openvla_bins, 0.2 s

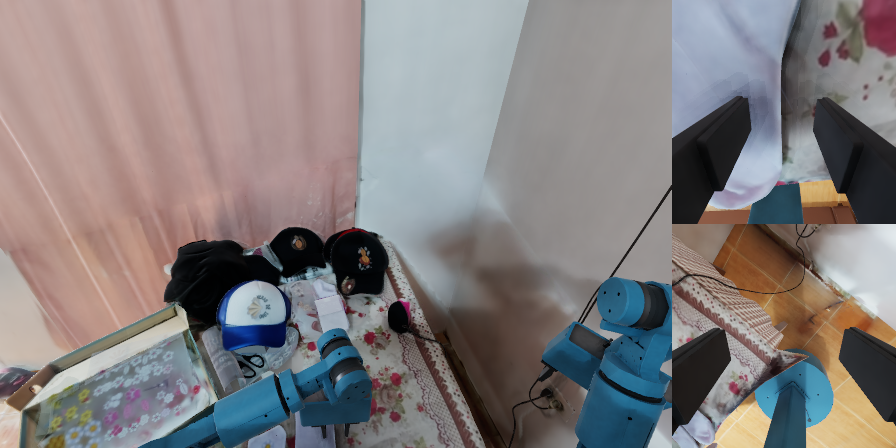R 428 308 593, 1 67 74, 73 50 -47, 72. L -2 454 707, 1 84 54, 100 -4 6, 40. Base. Camera 803, -1 -84 -54

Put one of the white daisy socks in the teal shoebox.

128 128 128 128 128 128 255 128 130 129 128 128 128 142 128 128 128
